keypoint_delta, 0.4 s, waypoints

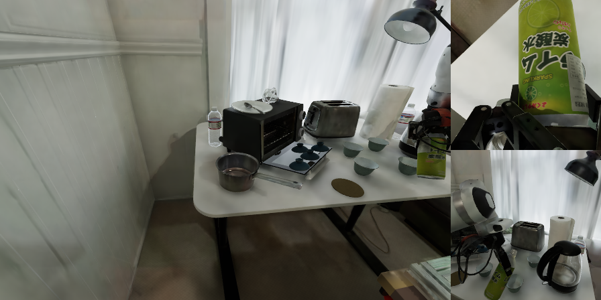R 726 294 572, 32 94 8, -81 23 54, 65. Camera 433, 1 48 88, 100 -1 0

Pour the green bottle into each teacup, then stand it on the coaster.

R510542504448508459506496402
